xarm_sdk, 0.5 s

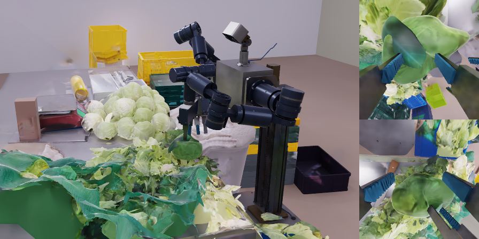R 240 47 168, 4 41 -91, -3 91 41, 85. L 338 100 184, 4 -4 -100, -63 -78 1, 56. Camera 953 1675 880, -32 -88 -34, -94 34 0
right.set_servo_cartesian([239.7, 47.4, 167.6, 155.8, 2.9, -179.6])
right.set_gripper_position(787)
left.set_servo_cartesian([338.4, 99.7, 184.3, 179.5, -3.0, -38.9])
left.set_gripper_position(516)

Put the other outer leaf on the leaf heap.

right.set_servo_cartesian([239.6, 47.3, 167.4, 155.8, 2.9, -179.5])
right.set_gripper_position(794)
left.set_servo_cartesian([338.4, 99.5, 184.5, 179.5, -3.0, -38.9])
left.set_gripper_position(348)
